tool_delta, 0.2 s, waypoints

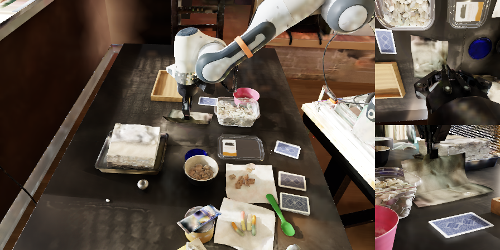R 0 700 895, 0 100 0, -9 0 -100, 9. Camera 770, 0 64 77, 100 0 0

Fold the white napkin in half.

R498480480485500500491
